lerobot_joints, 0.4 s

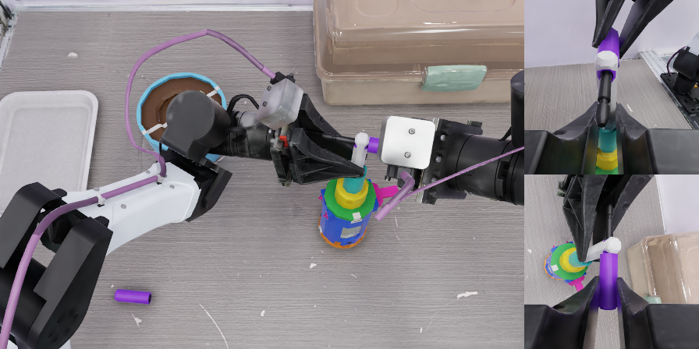R joints 23 69 74 -40 -31 -55, 294 -115 295, 44 75 -49, 85 -17 50, 18. L joints -32 113 66 68 68 -21, 307 -76 240, -19 -97 14, -98 20 2, 16. Camera 0 8 856, 42 4 -90, 2 -100 -4
{"right_j1.pos": 22.6, "right_j2.pos": 69.0, "right_j3.pos": 73.9, "right_j4.pos": -40.2, "right_j5.pos": -31.2, "right_j6.pos": -55.5, "right_grip.pos": 20, "left_j1.pos": -31.7, "left_j2.pos": 113.3, "left_j3.pos": 65.9, "left_j4.pos": 68.5, "left_j5.pos": 68.0, "left_j6.pos": -20.9, "left_grip.pos": 18}

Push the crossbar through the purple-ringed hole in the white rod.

{"right_j1.pos": 22.6, "right_j2.pos": 69.0, "right_j3.pos": 74.0, "right_j4.pos": -40.8, "right_j5.pos": -31.3, "right_j6.pos": -55.5, "right_grip.pos": 5, "left_j1.pos": -31.8, "left_j2.pos": 113.2, "left_j3.pos": 65.4, "left_j4.pos": 68.4, "left_j5.pos": 68.3, "left_j6.pos": -20.9, "left_grip.pos": 49}
